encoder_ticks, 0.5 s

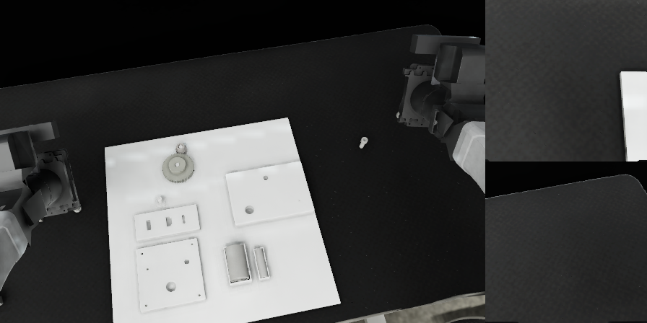R joints -15 113 86 -14 0 0, 509 -390 110, 73 -21 -65, -27 -96 0, 13. L joints -1 118 85 -20 0 0, 496 246 54, 61 -1 -79, -1 -100 0, 28. Camera 145 -1 763, 44 -10 -89, -22 -98 0
1873,3338,3031,1892,2054,2050,13,2041,3385,3019,1820,2049,2052,28

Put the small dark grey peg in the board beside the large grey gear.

2012,3180,2832,1915,2025,2016,0,2041,3419,2994,1867,2051,2051,27
